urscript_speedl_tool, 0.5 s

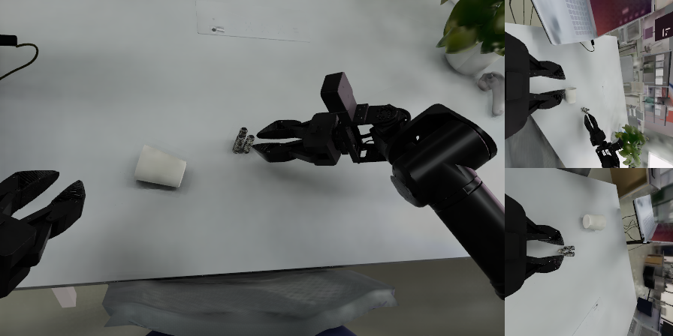R 158 645 385, -69 67 26, 35 1 94, 25. L -133 485 199, 25 59 77, 95 0 -32, 25. Camera 701, 19 88 44, 98 -22 0

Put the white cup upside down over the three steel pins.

speedl(in_tool([0.141, -0.130, -0.024, 0.15, -0.01, -0.13]), a=5) # right
rq_move(0) # right
speedl(in_tool([0.000, 0.000, 0.000, 0.00, 0.00, 0.00]), a=5) # left
rq_move(186) # left
